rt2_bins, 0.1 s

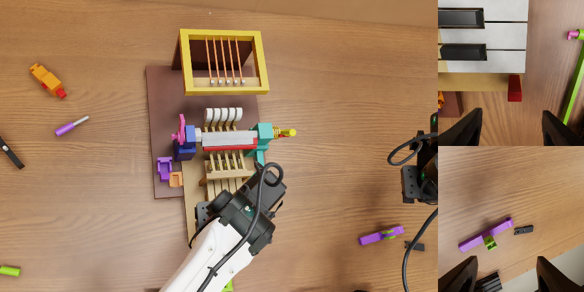R 236 -391 169, -13 -37 -92, -14 -91 39, 51. L 177 51 121, -1 -3 -100, -100 -5 1, 49. Camera 140 206 860, 27 -23 -93, -6 -97 23

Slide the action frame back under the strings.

0 122 120 124 132 121 103 115 128 128 128 128 128 128 120
